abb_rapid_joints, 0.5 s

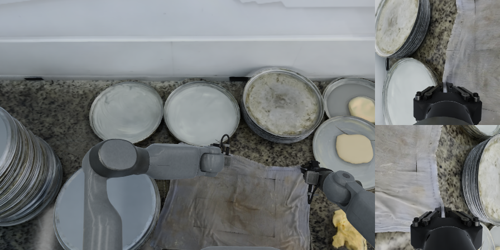R joints 26 6 -86 102 11 -21 -28, 502 -432 75, 51 3 -86, 86 -11 50, 10. L joints -35 -84 98 -84 -62 40 -1, 559 -92 90, 47 -23 -85, -86 9 -50, 10. Camera 72 34 1268, 46 0 -89, 1 -100 0
T_ROB_R: MoveAbsJ [25.8,6.2,-86.2,101.6,10.6,-21.0,-27.6], vmax, fine, tool0;
T_ROB_R: g_MoveTo 10.3;
T_ROB_L: MoveAbsJ [-35.0,-84.5,98.2,-84.2,-62.5,40.1,-0.9], vmax, fine, tool0;
T_ROB_L: g_MoveTo 9.7;

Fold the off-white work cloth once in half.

T_ROB_R: MoveAbsJ [23.9,6.1,-87.4,101.9,10.4,-20.2,-23.2], vmax, fine, tool0;
T_ROB_R: g_MoveTo 4.5;
T_ROB_L: MoveAbsJ [-34.8,-85.8,101.1,-85.1,-65.2,38.4,-6.5], vmax, fine, tool0;
T_ROB_L: g_MoveTo 3.8;
